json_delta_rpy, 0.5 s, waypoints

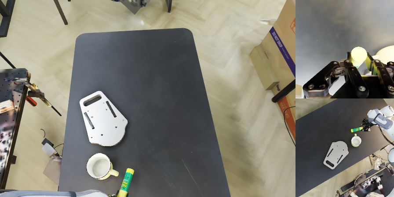R 598 -256 62, 14 54 -83, -95 32 5, 29. Camera 691 -291 907, 3 46 -89, 100 -7 0

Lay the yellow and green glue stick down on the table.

{"arm": {"position": {"x": 22.9, "y": 0.1, "z": -25.3}, "rotation": {"roll": 9.4, "pitch": -6.0, "yaw": 0.2}, "grip": 0.00}}
